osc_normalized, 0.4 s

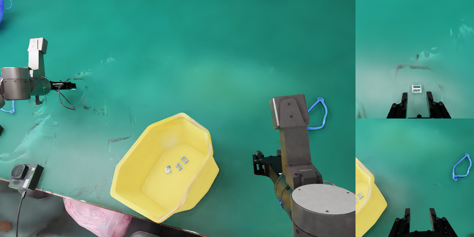R 408 -229 186, 62 18 -77, 28 -96 0, 34. L 589 471 34, 57 14 -81, 24 -97 0, 33. Camera 185 -166 706, 45 26 -86, 27 -95 -14

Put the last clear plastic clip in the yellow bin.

[0.000, 0.000, 0.000, 0.000, 0.000, 0.000, 0.03, 0.082, 0.020, -0.111, 0.000, 0.000, 0.000, 0.04]
